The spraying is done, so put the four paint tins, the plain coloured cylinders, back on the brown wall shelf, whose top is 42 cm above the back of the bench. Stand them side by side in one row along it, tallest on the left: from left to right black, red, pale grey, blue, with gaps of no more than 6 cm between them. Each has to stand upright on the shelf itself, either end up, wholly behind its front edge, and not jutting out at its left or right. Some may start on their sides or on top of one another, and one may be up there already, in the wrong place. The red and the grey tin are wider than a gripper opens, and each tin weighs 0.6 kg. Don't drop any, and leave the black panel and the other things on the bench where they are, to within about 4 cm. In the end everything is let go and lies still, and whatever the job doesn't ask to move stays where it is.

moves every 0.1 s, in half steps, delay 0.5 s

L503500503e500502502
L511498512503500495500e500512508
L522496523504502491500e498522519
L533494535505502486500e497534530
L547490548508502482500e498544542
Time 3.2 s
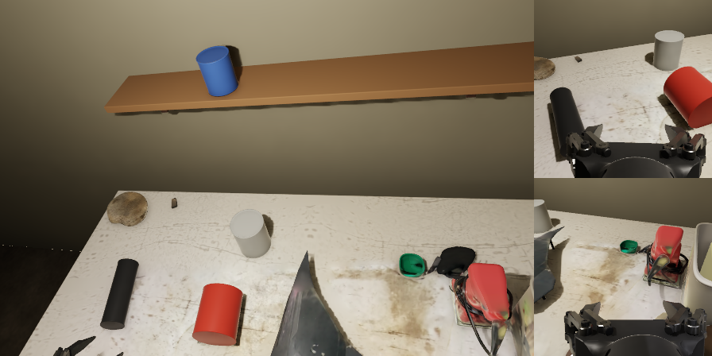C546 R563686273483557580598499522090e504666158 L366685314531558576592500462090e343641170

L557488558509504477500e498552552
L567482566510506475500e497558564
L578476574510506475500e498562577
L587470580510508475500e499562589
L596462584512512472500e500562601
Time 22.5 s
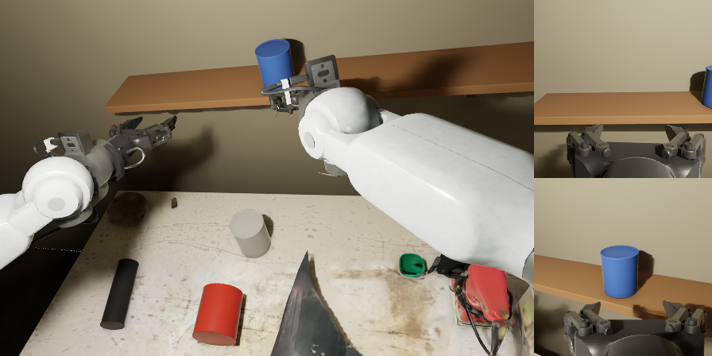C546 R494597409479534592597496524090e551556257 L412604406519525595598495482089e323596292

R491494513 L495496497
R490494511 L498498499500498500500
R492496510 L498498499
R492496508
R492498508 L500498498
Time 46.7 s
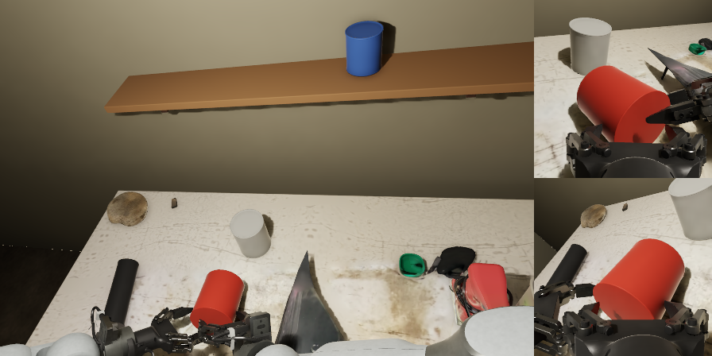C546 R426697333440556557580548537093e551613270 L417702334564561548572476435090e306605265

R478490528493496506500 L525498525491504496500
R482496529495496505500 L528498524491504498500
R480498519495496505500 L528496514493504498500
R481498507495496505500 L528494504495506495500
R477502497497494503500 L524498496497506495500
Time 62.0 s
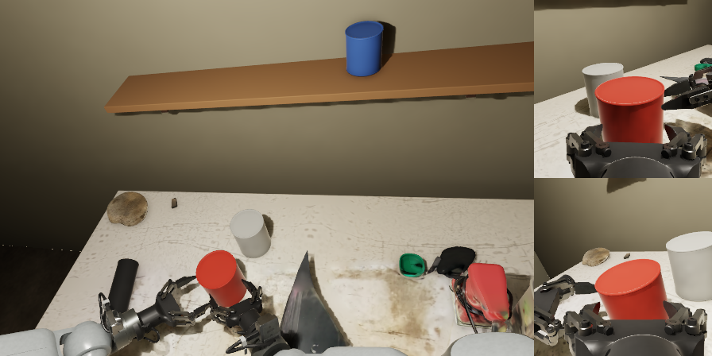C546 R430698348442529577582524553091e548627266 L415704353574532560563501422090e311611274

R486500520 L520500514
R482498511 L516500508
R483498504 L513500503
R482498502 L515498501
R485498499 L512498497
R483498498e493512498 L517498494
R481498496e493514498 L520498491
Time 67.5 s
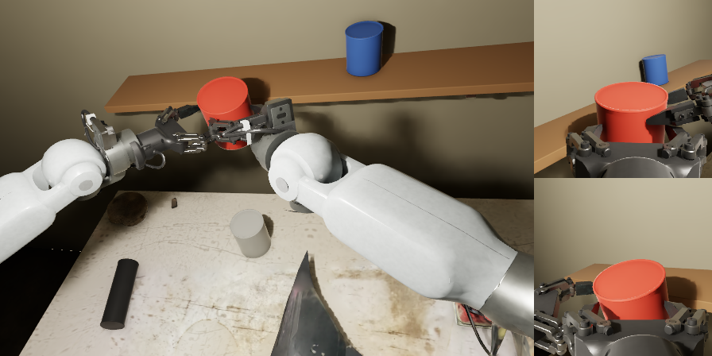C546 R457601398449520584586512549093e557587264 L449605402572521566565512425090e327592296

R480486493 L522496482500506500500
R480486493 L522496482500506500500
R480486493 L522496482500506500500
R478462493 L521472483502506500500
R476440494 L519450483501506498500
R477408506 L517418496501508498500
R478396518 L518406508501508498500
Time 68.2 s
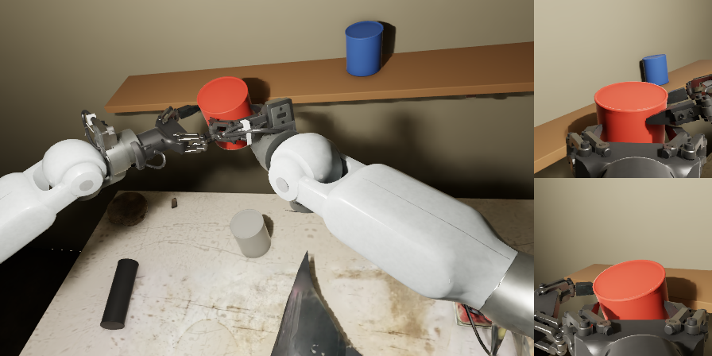C546 R458601398449520584586512549093e557586264 L449605403572521566566512425090e327592296

R483416541505496503500 L526424533501506498500
R487446559505496503500 L530456548
R490470560 L531480552
R490482560 L531490552
R491490564 L535498557
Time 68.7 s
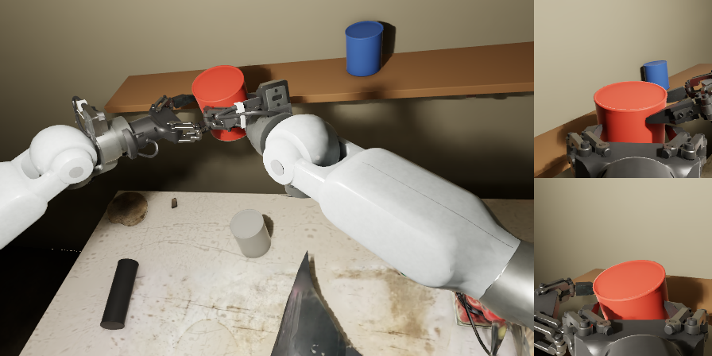C546 R457589400449520584586512549093e555583266 L449594405572521566565512425090e330589298

R491496566 L535504557
R491500566 L533506558
R489498566 L533504560
R489498564 L533504560
R489500564 L531506560
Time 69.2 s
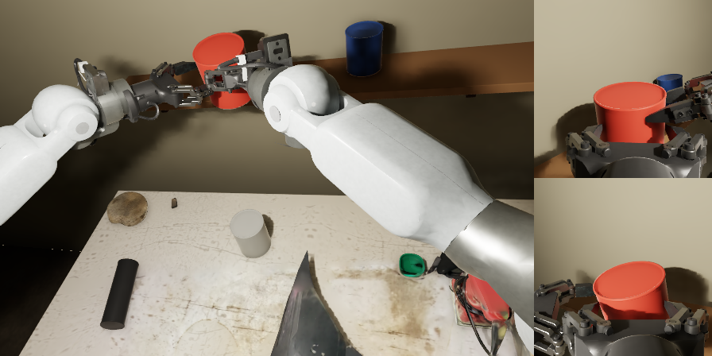C546 R461583417449518584586512549093e547580273 L452588421573520566565512425090e341585305

R486500561 L530506556
R484500553 L528504549
R479498532 L521500528
R476506520 L520510516
R477514516 L521516511
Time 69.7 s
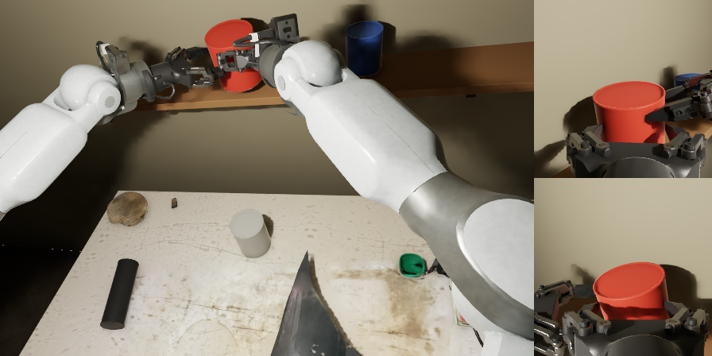C546 R465584434449518584586512550093e535580282 L456589438573520565564511424090e356584312

R479518513 L523520511
R476512510 L520514507
R475506506 L519508502
R473506500 L517508496
R472506496 L518508491
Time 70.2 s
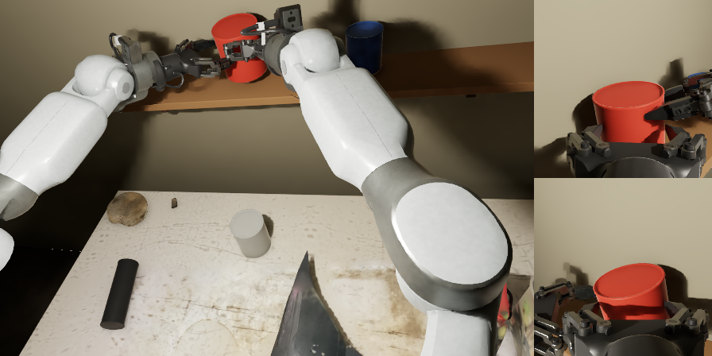C546 R467586443449518584586512549093e526581288 L458591447573520565564511424090e368584316

R474506494 L520508491
R474506494 L520508489
R474506494 L520508489
R474506494 L520508489
R476500494 L520502489
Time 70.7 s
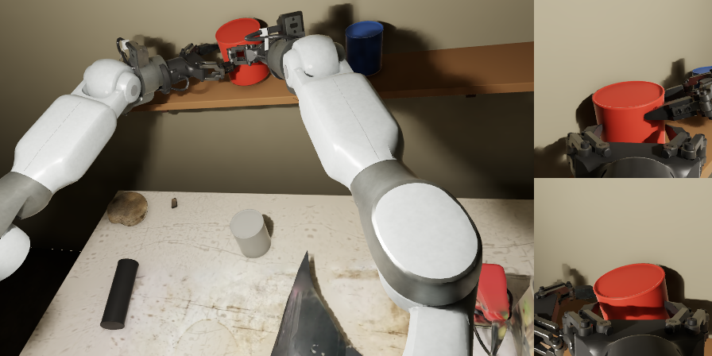C546 R467590446449519584586512549093e522583289 L458596450573520565564511424090e373586317

R476500494 L520500489
R476500494 L522500489
R475500492 L522498489
R475500492 L520498489
R476500494 L520498489
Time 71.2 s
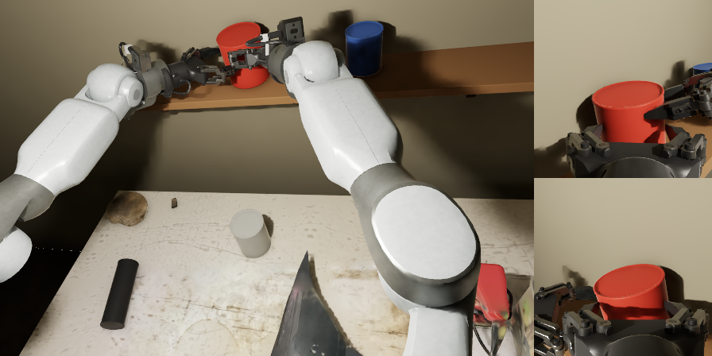C546 R467592446449518584586512549092e522584290 L458598450573520565565511424090e373587317

R476500494 L522498489
R476500494 L520498489
R476500494 L520498489
R476500494 L520498489
R476500494 L522498489
R476500494 L520498489
R476500494 L520498489
R476500494 L522498489
R484500492 L512498489
R489500490 L506500490
R494500491 L502500493
R496500493 L503500495
R499500494 L498498499
R501500496 L494498499
R505502495 L490500502
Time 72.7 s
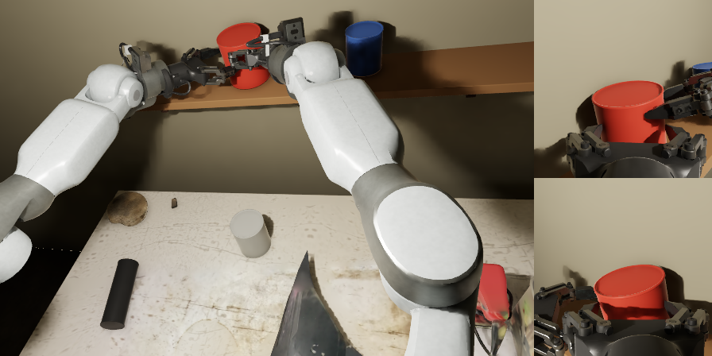C546 R467592446449518584586512550092e523584289 L458598449573520565564511424090e372587317

R509502496 L487500505
R510502498 L485500506
R510502500 L487502507
R508502500 L489502507
R509502502 L489502507
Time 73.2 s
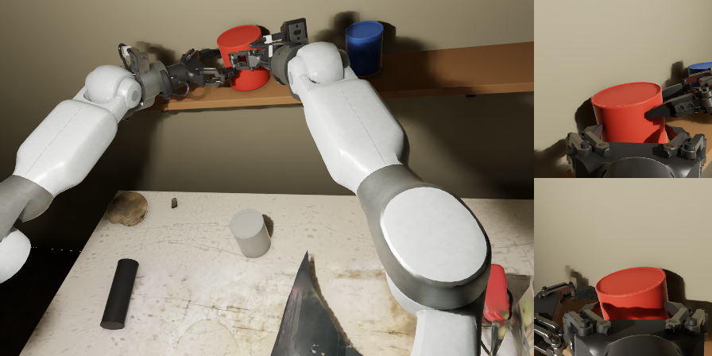C546 R467592445447518583585512551091e524584289 L458598449575520563563511423090e372587317

R509502502 L489502507
R509502502 L489502507
R506502501 L491502504
R506502501 L495502503
R504502501 L497500503
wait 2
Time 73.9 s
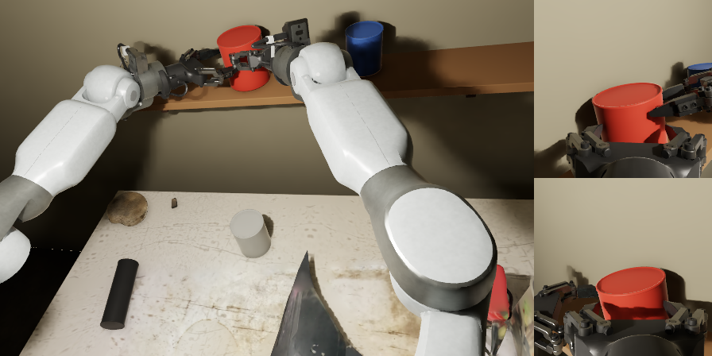C546 R467592444447517583585513552091e525584288 L457598449575520563562511423090e372587317

hold
hold
hold
hold
hold
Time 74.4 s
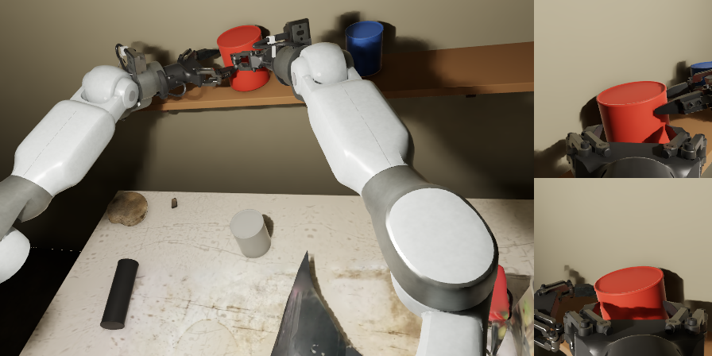C546 R468592444447518583585512551091e528584287 L456598449574520564563511423090e368587316

hold
R495500470 L491500471
R490498443 L484498444
R492492424 L480496425
R500490422 L492494417
R501492430 L496496423
R500498430 L487500429
R501502426 L481504429
R500506422 L476508428
R503502446 L487506448
R500520457498500500500 L491524455
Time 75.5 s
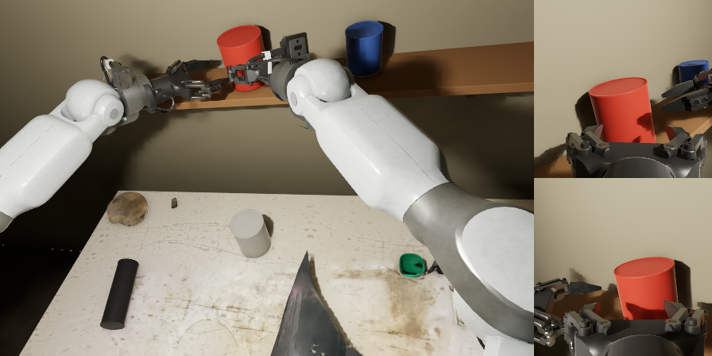C546 R466592429447518583585512551091e541584279 L450598435574520564563512424090e350588310

R495538456 L489544453498498500500
R489556447 L480558449
R494548460496500501500 L492542459
R494550468 L494548468496500499500
R492556469496500501500 L492556469
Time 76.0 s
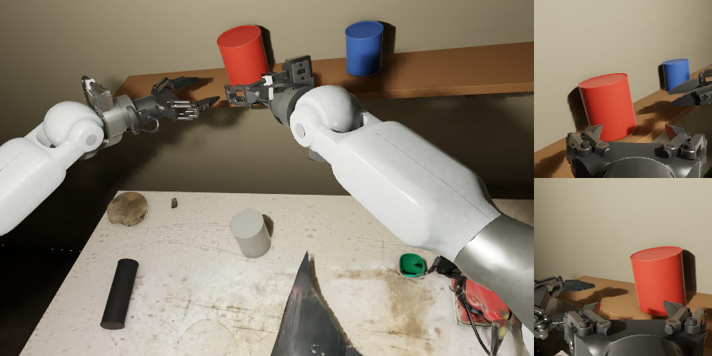C546 R466594414448518583585512551091e552586269 L445600421574520564563512423090e335590302

R489576464 L487572464494500501500
R494554475 L490552474
R492554475496500501500 L492548475
R491560473 L490558474498498500500
R488576466494500501500 L486578468
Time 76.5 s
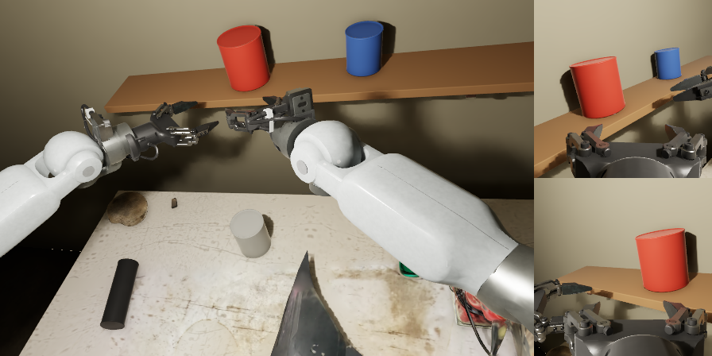C546 R464606405448519583585513551091e557589265 L442613412573521565564510424090e328594297

R491558473 L494552475
R492552475 L492552475496498501500
R491560473 L489556472
R488578466494500501500 L488574466496500501500
R491558473 L490554476
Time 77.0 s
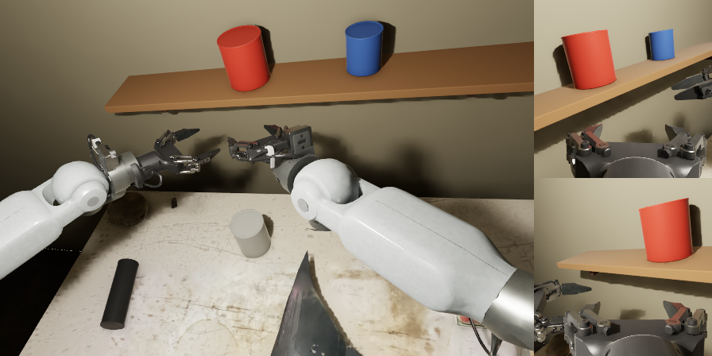C546 R462621398448521583585515550091e559595263 L439627405573523565565510424090e324598293

R491552473 L490550476496498501500
R491560471498502500500 L487556472
R487578464494500499500 L488574466496498501500e488526482
R490556474 L490556476e493522487
R492552475 L492548475496500499500
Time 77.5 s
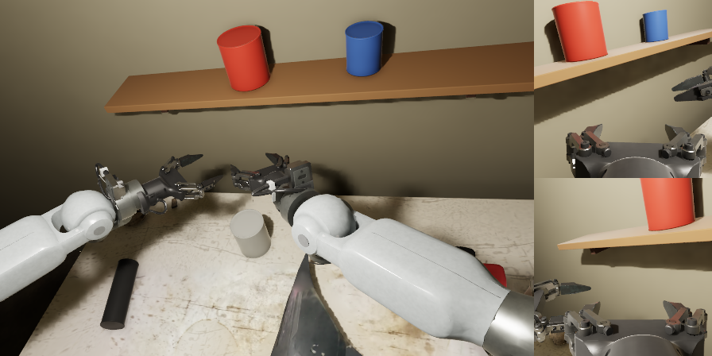C546 R459635392448523582585517550091e560600261 L437641399572525564565508424090e320602289

R491560473498502500500 L490552474
R487578464494500501500 L484570469496498501500
R489556472 L488554476
R488554474 L490550476496498501500
R487560470496500501500 L488556474
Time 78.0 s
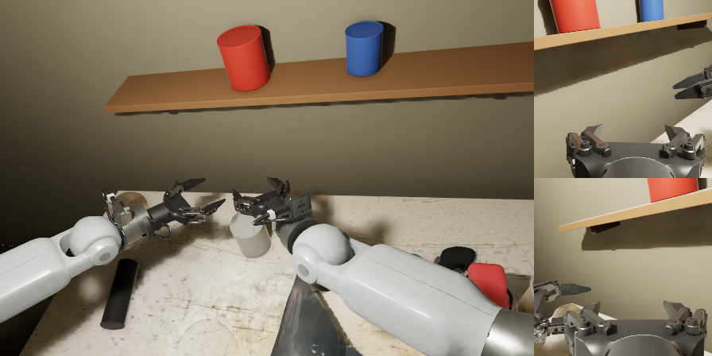C546 R458647386448523582586517549090e560604260 L434654393571526565566507425090e318606286

R485576463494500501500 L486574466496498501500
R485552473 L488554476
R487556472496500501500 L490552476496498501500
R487560470 L488556474
R483576465494500499500 L485572464494498501500
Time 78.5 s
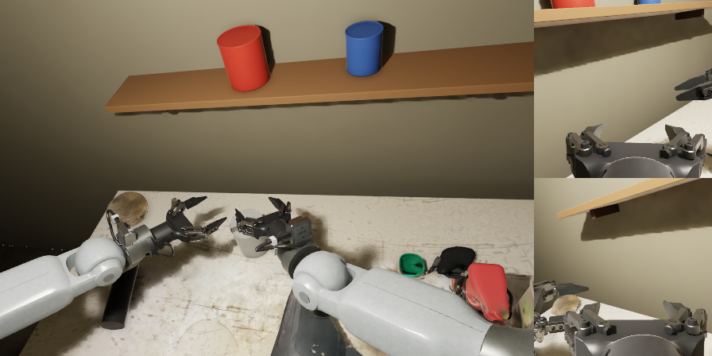C546 R456662380449525582586519548090e560610259 L431668386571528565566506426090e317609284

R488556474 L488554476
R488550476 L489550480
R490552476498500500500 L487552481
R489560472 L488558474497498503500
R489546478496500501500 L489546480
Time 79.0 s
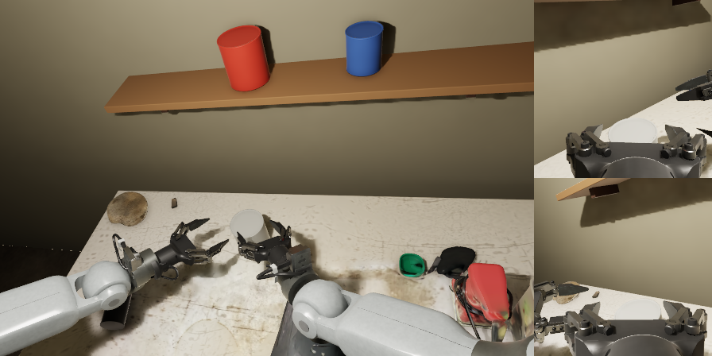C546 R453676373449527582586520547090e559616259 L429683379570530565567504426090e317612282

R492534483 L495530487
R492526485 L493528489
R493524489 L494522491498498500500
R493522489 L496520491
R496516491 L496516493
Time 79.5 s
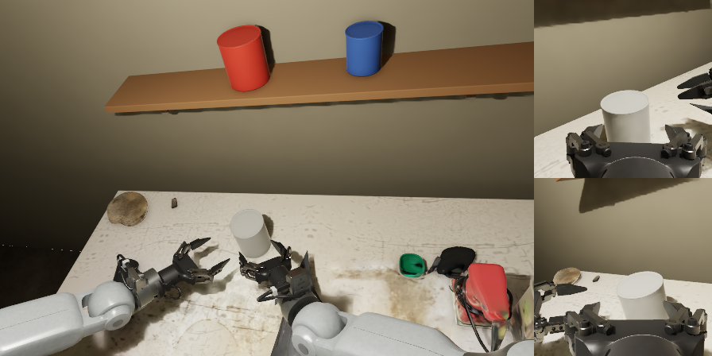C546 R451688368449528581586521546090e557621260 L426694374569531566568504427090e317615282

R496514493 L497514495
R497512495498500500500 L495514495
R495512495 L497512495
R495512495e499514494 L497512495
R496512493e499514494 L497512497
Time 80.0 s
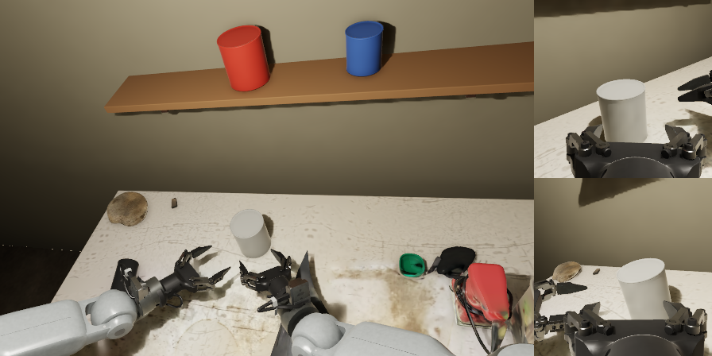C546 R450693365449529581586521546090e556623260 L426699372569532566568503427090e318616282

R499508494 L498508499
L498504499
hold
hold
R497504523 L511506520
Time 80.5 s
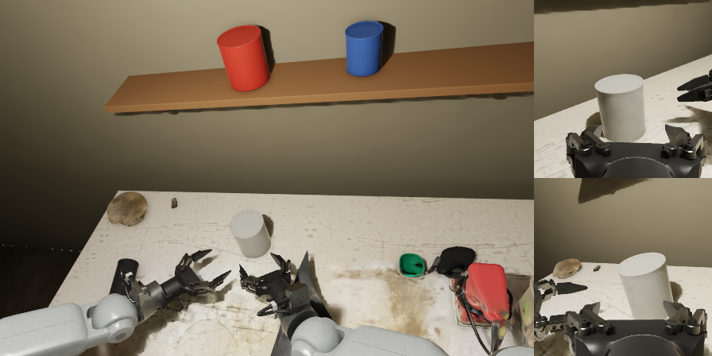C546 R450695364449529581586522546090e555625260 L425702371568532566568503427090e318617282

R497506546 L524508539
R491506564 L534508556
R488506571 L532506564
R488504569 L530506563
R490502560 L525506554
R489502546 L519504545
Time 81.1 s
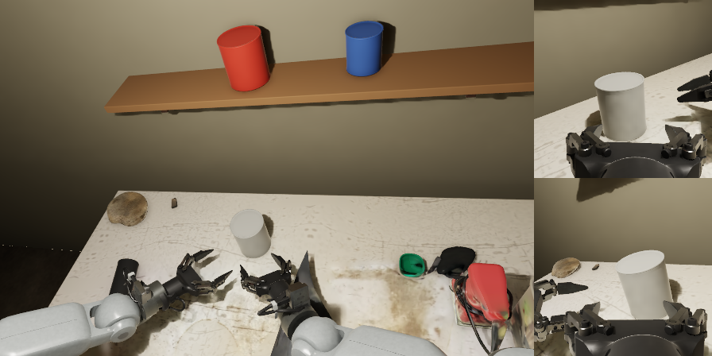C546 R450697368449529581586522546090e553626261 L428704374569532565568503427090e321619284

R486500536 L520502530
R481500525 L518500522
R482498519 L516500515
R480498511 L513498509
R481498505 L513498503
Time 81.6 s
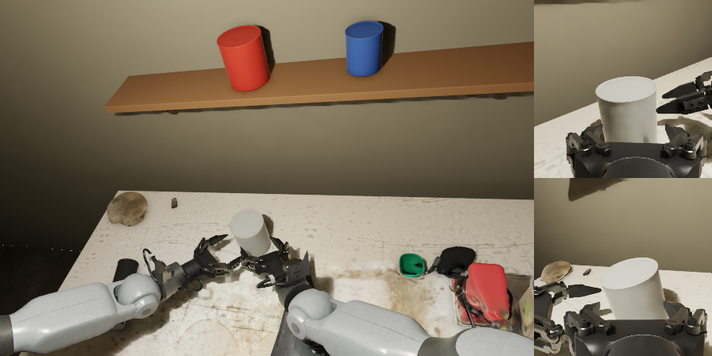C546 R449699382449529581586522546090e547628267 L436706386569532565568503427090e329623292

R480498503 L515496501
R482498500 L514496499
R479498497 L517496496
R474496496 L521494493
R470496497 L525494492
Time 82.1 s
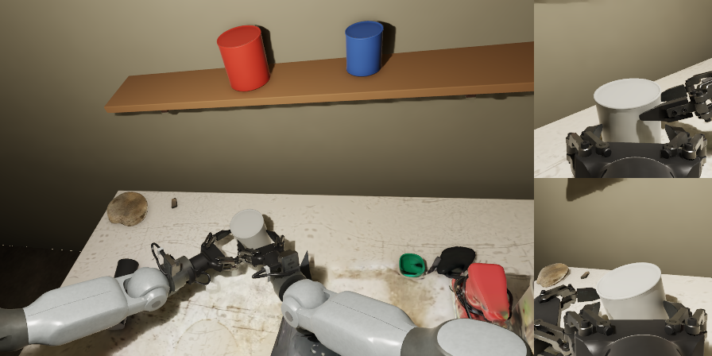C546 R446699387450529581586521545091e543629270 L439706389568532566569504427090e333625295

R468496495 L528494489
R468496493 L528494487
R469496491499496504500 L525494486497504497500
R469496489499494504500 L525494486497504497500
R470496489499494502500 L527494485497506497500
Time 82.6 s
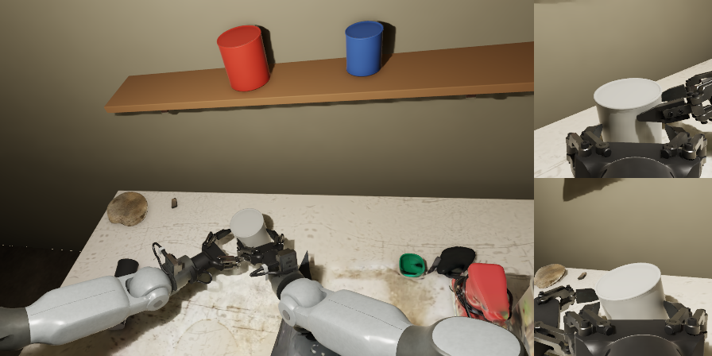C546 R446700388451529582587521544091e542630271 L439706390566533567570505429090e334625295

R470496489499494502500 L527494485499506496500
R470496489499494502500 L527494483500506498500
R470496487500494502500 L527494483
R470496487500494502500 L527494483500506498500
R470496489500494502500 L527494483499506496500
